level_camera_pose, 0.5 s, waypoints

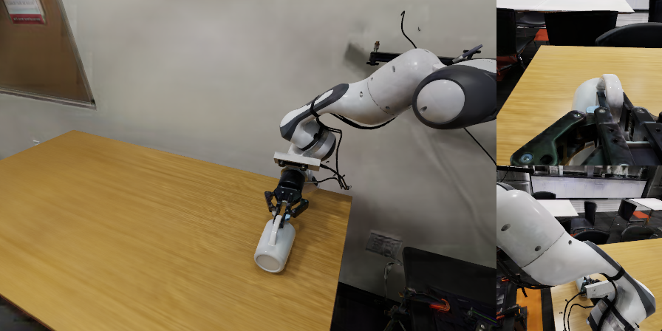R 77 511 517, -34 24 -91, -93 0 36, 17. Camera 618, -1 54 84, 100 1 0
R519628379466524409407500536017

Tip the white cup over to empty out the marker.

R520628379466524409406500535003
